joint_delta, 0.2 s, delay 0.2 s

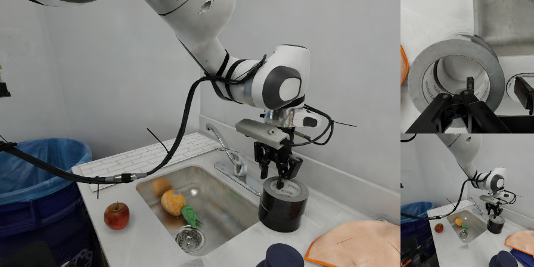R joints -14 38 7 -91 -5 127 7, 686 -95 100, -2 1 -100, 21 98 1, 54. Camera 165 -341 455, 65 66 -37, 71 -70 -1

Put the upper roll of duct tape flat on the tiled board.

R507507494480490540511501
